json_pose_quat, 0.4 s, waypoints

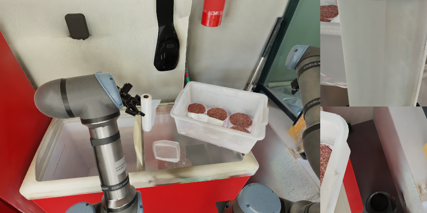R 345 -631 372, 29 -9 -95, -29 -96 0, 88. L 543 62 156, -37 -82 -44, -91 42 -1, 58. Camera -204 62 856, 74 -8 -67, -11 -99 0
{"right": {"position": [0.345, -0.631, 0.372], "rotation": [0.024, 0.977, -0.146, 0.153], "gripper": 0.088}, "left": {"position": [0.543, 0.062, 0.156], "rotation": [0.444, 0.455, -0.716, 0.289], "gripper": 0.058}}

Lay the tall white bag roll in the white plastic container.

{"left": {"position": [0.537, -0.052, 0.263], "rotation": [0.217, 0.506, -0.805, 0.221], "gripper": 0.018}}
